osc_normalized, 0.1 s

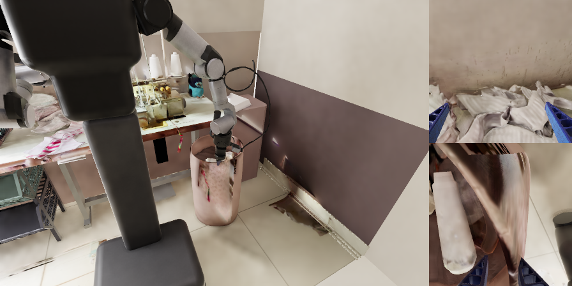R 35 -481 -202, 21 -7 -98, -90 38 -22, 29. L 442 215 229, 95 -15 -27, -15 -99 2, 103. Camera -855 -107 520, 79 -31 -52, -36 -93 0

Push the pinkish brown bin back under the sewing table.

[-0.006, 0.004, 0.000, 0.000, 0.000, 0.000, 0.48, 0.000, 0.000, 0.000, 0.000, 0.000, 0.000, -1.00]
